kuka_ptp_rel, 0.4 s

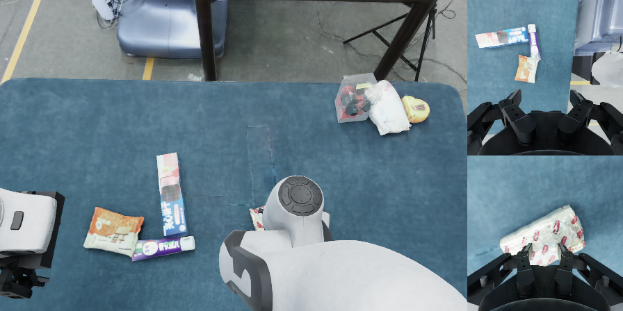R joints 41 12 -23 -155 19 166 64, 387 -152 40, 0 1 -100, -95 31 0, 45. L joints 0 -40 -1 -154 0 112 46, 324 252 308, -4 0 -100, -100 1 4, 85. Camera 242 -42 867, 39 -2 -92, -3 -100 1

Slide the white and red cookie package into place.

R: PTP_REL {A1 0.47, A2 0.18, A3 -0.30, A4 0.22, A5 1.03, A6 -0.03, A7 2.63}
R: GRIP(45.0)
